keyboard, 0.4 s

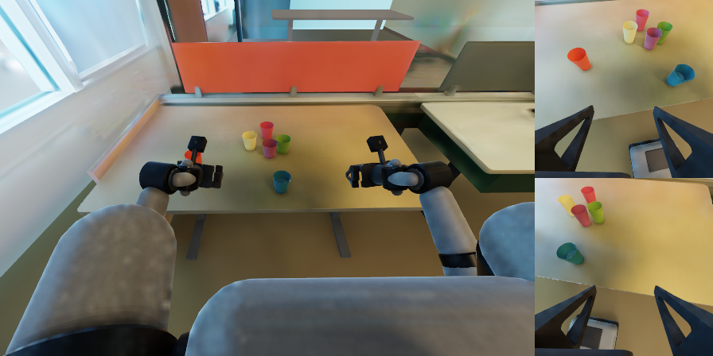R 309 467 476, -13 67 73, 98 0 17, 89. L -194 467 473, 13 67 73, 99 0 -17, 89. Base. Camera 683, 0 72 70, 100 0 0

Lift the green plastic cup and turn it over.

B 20 4 0.0
